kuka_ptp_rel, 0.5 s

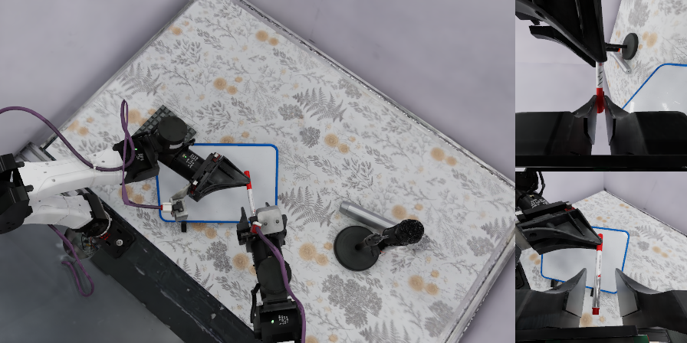R joints 46 64 39 15 -5 2, 254 -16 221, 62 77 -18, 77 -63 -3, 43. L joints -23 74 39 15 59 97, 282 45 211, 11 -98 -18, -19 16 -97, 13. Camera 112 -133 1086, 23 18 -96, 63 -78 0

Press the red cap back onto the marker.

R: PTP_REL {A1 -1.97, A2 -14.61, A3 0.55, A4 -14.77, A5 -1.82, A6 -0.15}
R: GRIP(43.6)
L: PTP_REL {A1 -2.15, A2 -1.30, A3 -0.34, A4 -8.60, A5 -3.32, A6 -6.86}
L: GRIP(0.0)
